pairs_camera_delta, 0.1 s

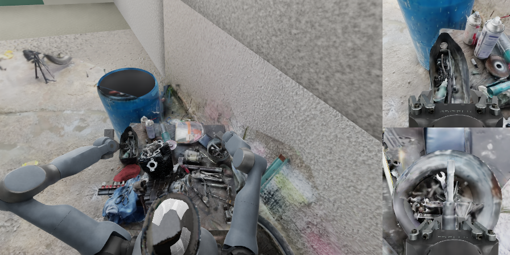R 233 186 1378, 0 41 91, 71 -64 29, 27. L -438 122 1174, -7 11 99, 100 -5 8, 74. Camera 1197, 3 -66 -75

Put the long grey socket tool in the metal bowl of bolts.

R: position x=+0 y=-5 z=+0 rotation rx=+0.4 ry=-0.1 rz=+0.0 grip=-27 | L: position x=+0 y=+0 z=+0 rotation rx=+0.1 ry=+0.1 rz=+0.0 grip=+1
